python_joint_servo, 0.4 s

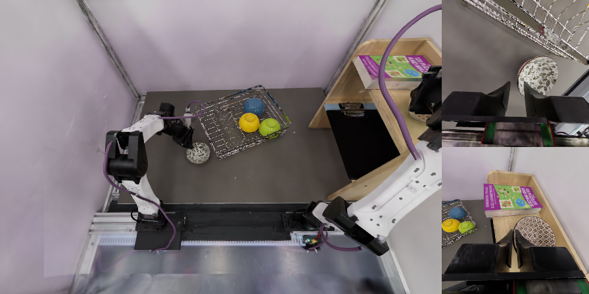R joints -44 71 118 -63 -24 -22, 243 -461 498, 91 -32 -28, -25 -94 24, 8. L joints -4 107 73 -41 31 32, 355 204 60, 16 -54 -83, -67 -68 31, 31. Camera -111 19 854, 49 3 -87, 0 -100 -4
right.servo_j([-0.774, 1.245, 2.051, -1.106, -0.410, -0.385])
right.gripper.move(0.008)
left.servo_j([-0.077, 1.873, 1.266, -0.716, 0.545, 0.552])
left.gripper.move(0.031)

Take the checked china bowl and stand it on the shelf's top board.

right.servo_j([-0.789, 1.250, 2.052, -1.095, -0.428, -0.412])
right.gripper.move(0.000)
left.servo_j([-0.089, 1.891, 1.272, -0.707, 0.541, 0.546])
